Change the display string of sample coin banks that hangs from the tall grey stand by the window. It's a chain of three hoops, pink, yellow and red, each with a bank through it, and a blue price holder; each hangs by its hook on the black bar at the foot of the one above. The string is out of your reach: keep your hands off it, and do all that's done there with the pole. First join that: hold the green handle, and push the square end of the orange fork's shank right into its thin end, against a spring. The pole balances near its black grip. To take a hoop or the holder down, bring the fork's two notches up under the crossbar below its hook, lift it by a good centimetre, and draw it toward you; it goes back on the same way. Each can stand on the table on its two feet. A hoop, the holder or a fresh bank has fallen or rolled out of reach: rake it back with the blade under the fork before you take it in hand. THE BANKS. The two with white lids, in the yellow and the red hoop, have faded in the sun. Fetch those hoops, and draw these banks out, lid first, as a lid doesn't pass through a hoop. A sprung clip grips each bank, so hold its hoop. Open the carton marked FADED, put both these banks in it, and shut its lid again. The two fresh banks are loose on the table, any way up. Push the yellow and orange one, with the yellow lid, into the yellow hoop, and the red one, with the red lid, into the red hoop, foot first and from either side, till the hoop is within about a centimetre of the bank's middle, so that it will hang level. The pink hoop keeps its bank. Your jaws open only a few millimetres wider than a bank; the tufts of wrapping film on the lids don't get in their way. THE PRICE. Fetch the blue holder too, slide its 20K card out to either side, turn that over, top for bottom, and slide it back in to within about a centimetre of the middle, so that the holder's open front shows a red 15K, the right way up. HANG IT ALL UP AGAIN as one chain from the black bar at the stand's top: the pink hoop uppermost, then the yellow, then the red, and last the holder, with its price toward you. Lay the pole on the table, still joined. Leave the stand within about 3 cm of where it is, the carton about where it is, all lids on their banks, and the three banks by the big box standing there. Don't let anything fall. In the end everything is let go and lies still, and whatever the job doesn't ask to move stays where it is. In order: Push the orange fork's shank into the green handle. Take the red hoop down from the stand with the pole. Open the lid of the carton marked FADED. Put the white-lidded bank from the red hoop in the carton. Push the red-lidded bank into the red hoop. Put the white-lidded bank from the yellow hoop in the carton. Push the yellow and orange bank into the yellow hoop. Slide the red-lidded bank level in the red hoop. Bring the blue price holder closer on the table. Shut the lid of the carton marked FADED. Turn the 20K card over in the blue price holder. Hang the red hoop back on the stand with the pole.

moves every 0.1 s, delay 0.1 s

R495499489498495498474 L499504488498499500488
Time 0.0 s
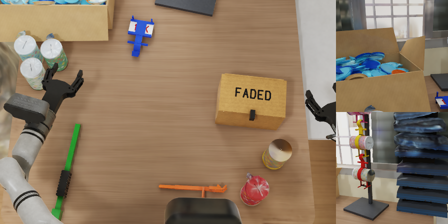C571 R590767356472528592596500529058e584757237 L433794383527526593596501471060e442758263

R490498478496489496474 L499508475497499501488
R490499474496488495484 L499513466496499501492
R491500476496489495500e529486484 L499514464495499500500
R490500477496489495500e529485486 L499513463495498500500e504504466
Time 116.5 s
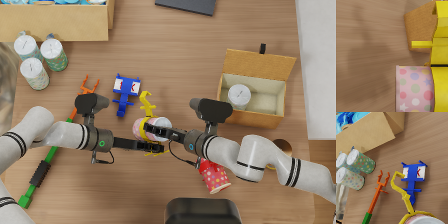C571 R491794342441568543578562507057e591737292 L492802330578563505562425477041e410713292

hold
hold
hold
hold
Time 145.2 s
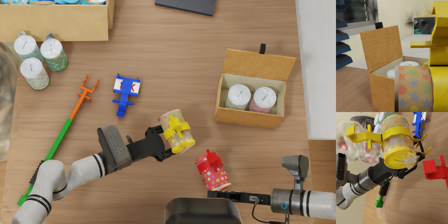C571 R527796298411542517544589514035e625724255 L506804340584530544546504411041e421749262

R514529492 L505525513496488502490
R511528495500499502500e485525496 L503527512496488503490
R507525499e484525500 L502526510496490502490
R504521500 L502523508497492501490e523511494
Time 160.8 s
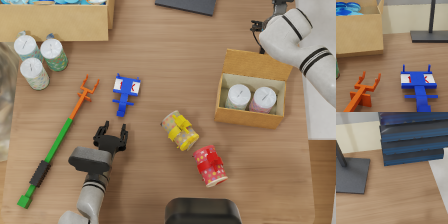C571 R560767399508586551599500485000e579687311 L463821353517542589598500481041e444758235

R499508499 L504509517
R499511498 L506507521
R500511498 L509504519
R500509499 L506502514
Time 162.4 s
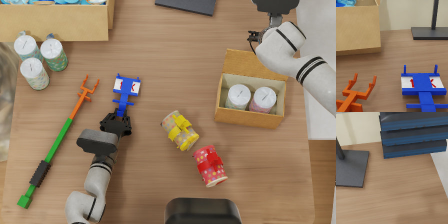C571 R560777397508586551599500485000e581692311 L466828365518543589598500481020e446760249

L500499500500500500481
L501499500500500500481
hold
hold
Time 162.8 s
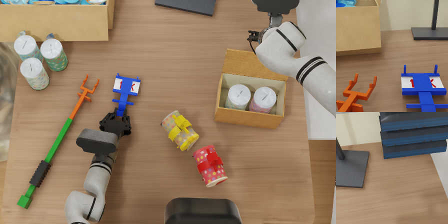C571 R560777396508586551599500485000e582691311 L466827366518543589598500481020e446760248

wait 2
R499499491 L500497500
R498498482498500500500 L500494500
R499495477494500500500 L499490500
R500495473492501501500 L497489499
R495496471490500502500 L497487498498500500490
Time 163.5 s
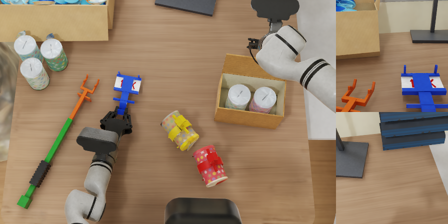C571 R559776386507590543599500485000e584689310 L467822366518543588598499480020e444759246

R495498471488500502500 L497487496497500501490
R495501471488500502500 L495488494496501502490
R494504471488500502500 L495492492493501502490
R494508472492500501500 L494493491492501502490
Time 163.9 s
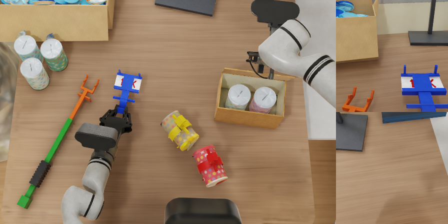C571 R557777375505596528599500485000e585688310 L467818363519549585598499479020e437758245

R494510473495500501500 L495493489491502502490
R497514475 L495493488489502503490
R500515478e515507497 L495491488488502504490
R499519479e513510497 L496490487488503504490
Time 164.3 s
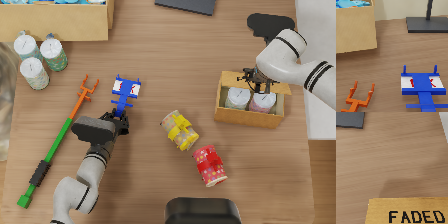C571 R555782366504597525599500485000e587689309 L466815359519561577597499477020e429755248

R500521481 L496489485487504504490e470484524
R500524486 L495489484486503504490e472482529
R500526489 L495488485486503505490
R499525491 L496489485486504505490
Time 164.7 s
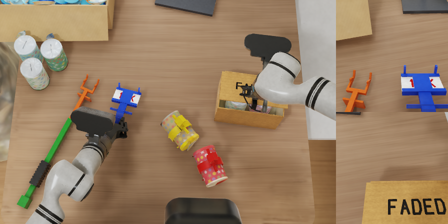C571 R555792360504597525599500485000e590693308 L465810352519576562596499473020e419749258

R499522492 L496488485486504505490
R499517495 L496487484485504506490
R499513496 L497486484484504506490
R499494497 L498486483484504506490
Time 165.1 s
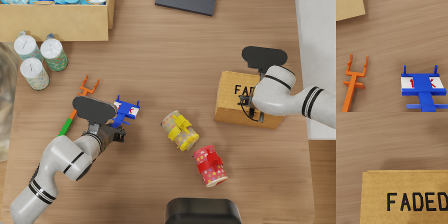C571 R554799358504597525599500485000e591695308 L464806345516589543595499468020e416741272

R499476497 L496487482483503507490
R500464497503500501500 L497488482483503507490
R501461496505499503500 L498489483484504506490
R503473498503498502500e517489492 L498492488489503504490
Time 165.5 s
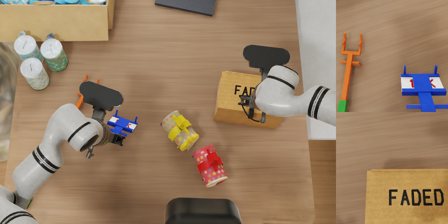C571 R553786355501596528599503487000e597690305 L463801336508598518593499463020e419733288

R506477495507497505520e531492483 L498493488489503505490
R509478486511494508520 L497493482485503507490
R512478489512494508516 L499493481484504507490
R511480495510496507500 L500495481484504506490
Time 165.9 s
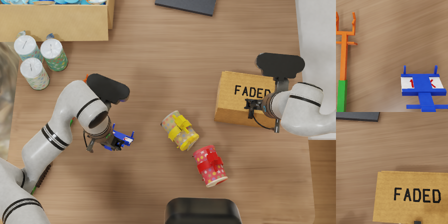C571 R555779351490592539599513496020e606686299 L461799330500600500591500460020e425728295

R506489498505498504500 L500496482485503506490
R505496501 L500497483486503506490
L501499484487504506490
L500500484488503506490
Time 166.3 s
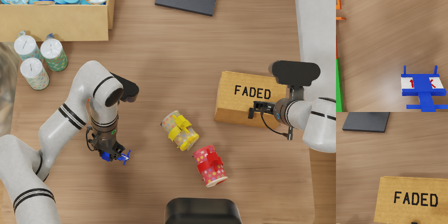C571 R556777350486590542599516498020e613684293 L460799323490597480590500456020e433724302

L501500485489503505490
L501501486489503505490e519490511
L501501491493501503490e512490508
L502499495495501502490
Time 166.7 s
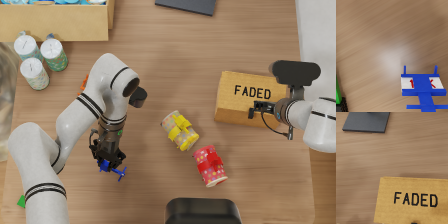C571 R556776351486589543599516498020e613684293 L460799317482593466588500453020e441722306

L499500494495501503490
L501501492494501503490
L501501492494501503490
L500501492494502503490
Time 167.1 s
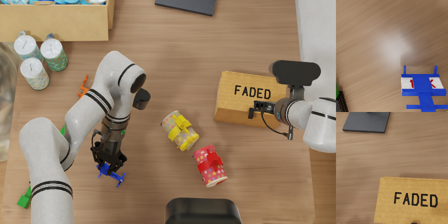C571 R556776351486589543599516498020e613684293 L460800315478589460588500452020e445721308

L500500494496502502490
L501500496497501502490
L500500498e504494503
Le500495502
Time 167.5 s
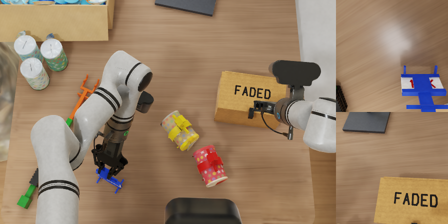C571 R556776351486589543599516498020e613684293 L460800313475586456587500450020e449720308

hold
hold
hold
hold
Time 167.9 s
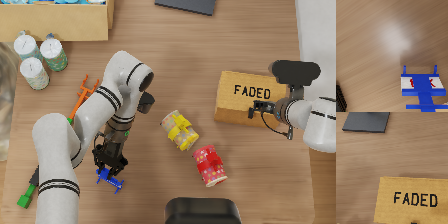C571 R556776351486589543599516498020e614684292 L460800313475587457587500450020e450719309

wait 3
R501504499501498503500 L501503502
R503509498501495506500 L501506504
R507514497501494508500 L503509506
R507515497501494509500 L503510506
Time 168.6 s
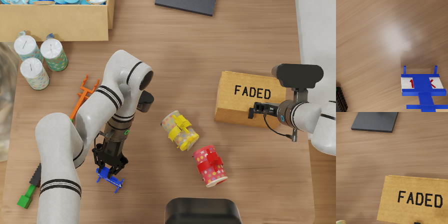C571 R557780350474586543597525508020e618687287 L460802315475587456587500451020e452719309

R507516496501495510500 L503510504
R506515496501495510500 L502509501
R504513496502496510500 L501505499500500500523
R501511497502497511500 L501502499500500500523
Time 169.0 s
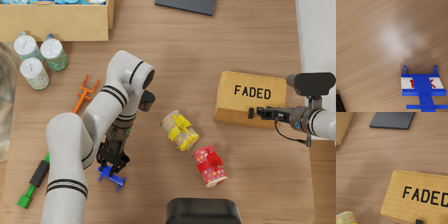C571 R558784349461581543592535518020e623691280 L460805316475587457587500451022e454720309

R498509496503497511500 L500501500502500499520
R495506496503498512500 L500500500503500498505
R492504495504498512500e510539472 L499500500505500496500
R491503493504499512500 L499501500508500495500
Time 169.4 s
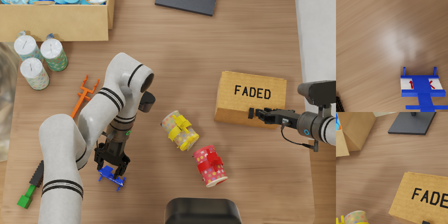C571 R556785349447571547585545528020e627702271 L461805316478589461587500451042e448721307

R489501491505498510500 L498501500511500494500
R487498492506498510500 L497501500512500493500
R485496493507498510500 L497501501513500493500
R484495492507499510500 L496501501514499493500
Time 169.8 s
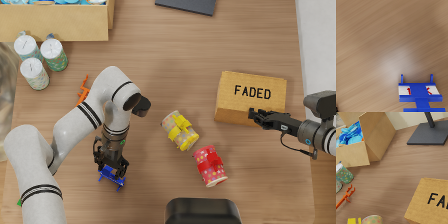C571 R551783347436556552576552539020e627718259 L462805316488597479587500450042e431724301

R482493491508499509500 L497501501515499492500
R481492491508499509500 L496501500515499492500
R480492490509499508500 L497501500516500491500
R479491490509499508500 L497501501516500491500
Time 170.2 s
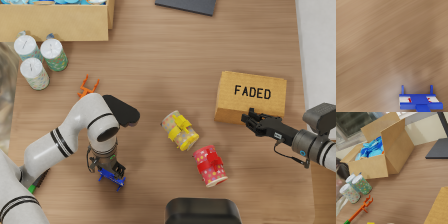C571 R544780344430542558570552548020e622730249 L462805316501600501587500450042e416727289

R478491489509498508500 L497502501516499491500
R479491491509499508500 L497501500517499491500
R479492490509499507500 L497501499517499491500
R478492490510499507500 L497502499517499491500
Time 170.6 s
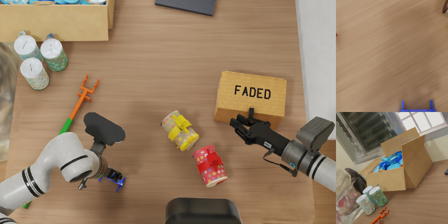C571 R537777341426529560565549557020e613740241 L462805317513597523587500450042e406730272

R478492490510499507500 L498502499517499491500
R478492490510499507500 L498501498516499491500e489498434
R486494494506499505500 L497501498509499495500e494496460
R488495494504499505500 L497501499508499496500
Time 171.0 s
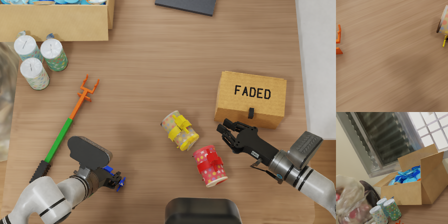C571 R529774337423514562561545566020e602748234 L461806317524587543587500451042e401730247

R488495494506499504500 L501499501510500494500
R486496493506499504500 L499501497509499494500
R491496497504500503500 L497501499506499497500
R493496497503499503500 L499501499505499497500
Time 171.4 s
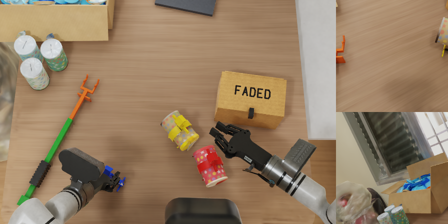C571 R525773335422508562559541569020e597751233 L461806317529581551587500451042e401729236

R493497497503499503500 L501500500506500497500
R493497496503499503500 L500500499506500497500
R492496496503499502500 L500500500507500496500
R493497497503500502500 L500500500507500496500
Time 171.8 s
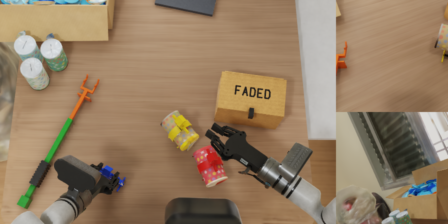C571 R523772334421503561557539572020e594753232 L461806317533574559587500451042e403728229

R494498497502500502500 L500500499504499497500
R497498498 L501499500506499496500
R498498499 L501499500510500495500
Re506498502 L500501499507500497460
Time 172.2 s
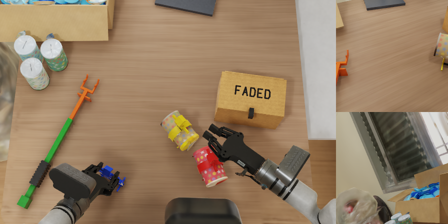C571 R522772333421501561557538573020e592753232 L461806317537565566587500451036e405727223

Re506498503 L500499500502500498460
L501498501501500499471
L500500500500500500482
L501500500500500500482
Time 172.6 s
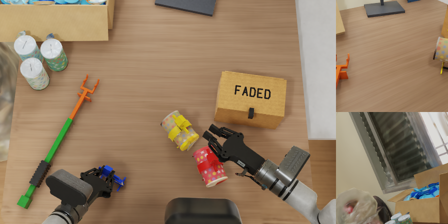C571 R522772333421501561557539573020e593753232 L461806317537564567587500451020e406726221

L501499501500500500482
hold
hold
hold
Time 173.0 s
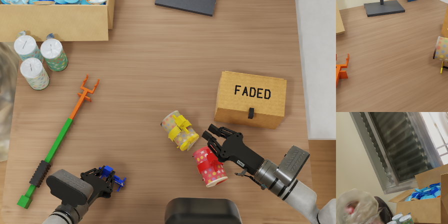C571 R521771333421500561557539573020e593753232 L461806317537564567587500451020e406726221

hold
L500495500
L500491500
L499486500
L499483500
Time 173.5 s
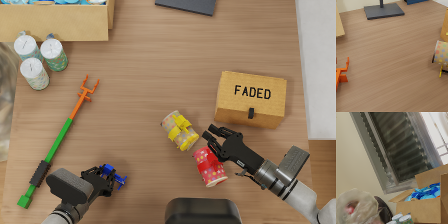C571 R521771333421500561557539573020e593753232 L462801317538564567587500451020e404725223

L502483508499502501490
L504486515497503502490
L507492523497504503490
L510498526496505503490
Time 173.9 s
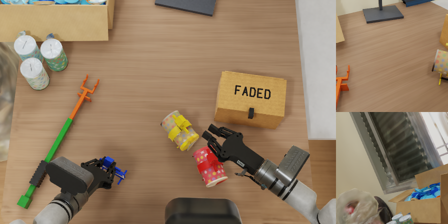C571 R521771333421500561557539573020e593753232 L464796323539567564586500448020e401724231

L511499527496505503490
L511496527497505504490
L512493524497505504490
L512489522496505503490e495487551
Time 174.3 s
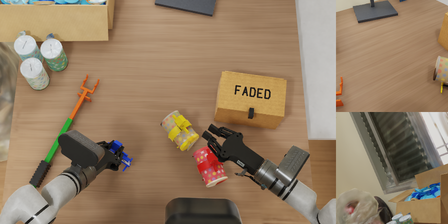C571 R521771333421500561557539573020e593753232 L469796333539572557582500443020e398724250

L513484519496504503490e497482549
L512481516497504504490
L515477511497504504490
L515474509497503503490
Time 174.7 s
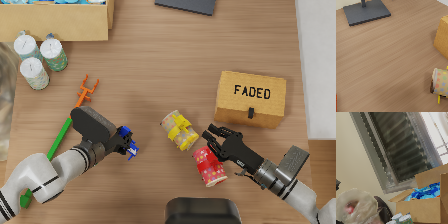C571 R521771333421500561557539573020e593753232 L474788339539577551579500439020e398719267

L516473507497503503490
L515473505497502503490
L517472504498502503490
L517473503498502503490
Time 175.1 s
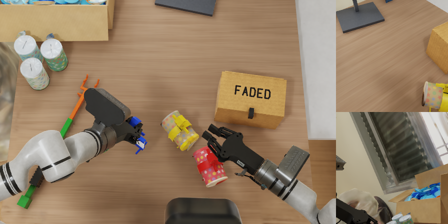C571 R521771333421500561557539573020e593753232 L482776341538581546578499437020e403710283

L519473502498502503490
L519474503498501503490
L521475504498500503490
L522476504498500503490
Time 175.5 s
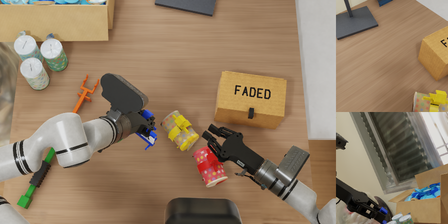C571 R521771333421500561557539573020e593753232 L490766342534584542577500437020e411702295

L526478504498501503490
L527480505497500502490
L529484506497500502490
L528487506498499502490
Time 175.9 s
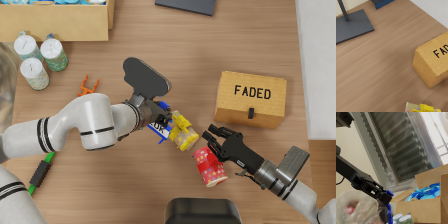C571 R521771333421500561557539573020e593753232 L501758344531586540578500438020e422696304

L518493503
L516495503499500501490
L514497505498499502490
L517495505
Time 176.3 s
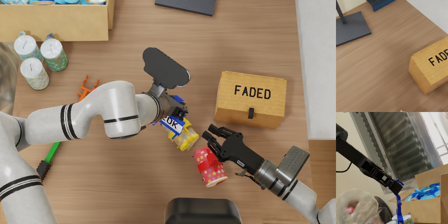C571 R521771333421500561557539573020e593753232 L508756346530587539579501438020e431694308

L510498502498500501490
L508499502
L508499503
L508499502499500501490
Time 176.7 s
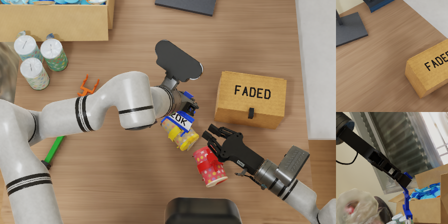C571 R521771333421500561557539573020e593753232 L511755347529588537579500439020e436692310

L506499502
L505500501
L505500502500499501490
L505500503
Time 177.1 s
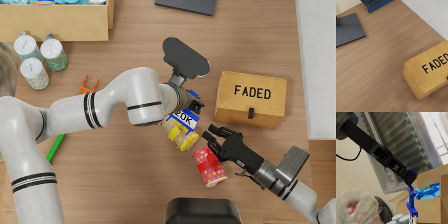C571 R521771333421500561557539573020e593753232 L514755348528589537579500439020e439692311

L504499502
hold
hold
hold
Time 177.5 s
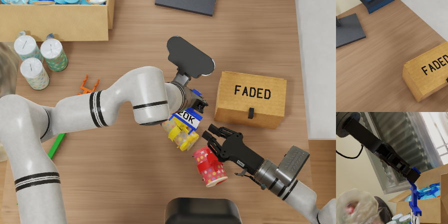C571 R521771333421500561557539573020e593753233 L514755348528589537579501439020e441691311

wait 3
R494500504
R489499508
R490499506
R491499505
R491500505
